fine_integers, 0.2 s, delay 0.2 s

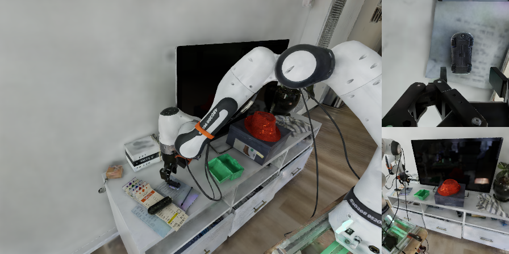R 415 -517 78, -1 -1 -100, 79 61 -1, 58. Camera 644 51 731, -42 -74 -53, -89 46 5
41486,-51727,7772,-13770,-28166,139,5820

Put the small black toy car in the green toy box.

40484,-50934,6727,-13402,-28438,11,5807
